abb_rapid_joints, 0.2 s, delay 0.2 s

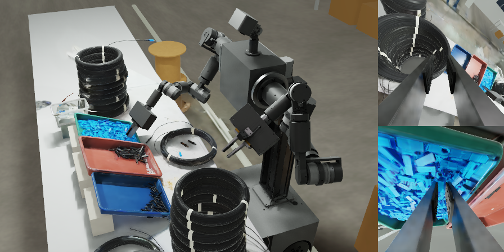R joints 124 -93 49 86 -1 -77 33, 538 -216 66, 66 15 -73, -20 98 2, 10. L joints -18 16 108 113 -101 -129 109, 335 491 419, 77 -3 -64, 32 -84 43, 18. Camera 830 1476 1274, -28 -78 -56, -94 34 0
T_ROB_R: MoveAbsJ [124.2,-93.0,49.1,86.2,-0.9,-76.7,32.7], vmax, fine, tool0;
T_ROB_R: g_MoveTo 9.7;
T_ROB_L: MoveAbsJ [-18.1,16.2,108.5,113.4,-100.8,-129.2,109.3], vmax, fine, tool0;
T_ROB_L: g_MoveTo 17.9;

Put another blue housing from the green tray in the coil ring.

T_ROB_R: MoveAbsJ [126.5,-93.5,49.9,91.1,0.6,-83.5,32.0], vmax, fine, tool0;
T_ROB_R: g_MoveTo 3.7;
T_ROB_L: g_MoveTo 17.5;
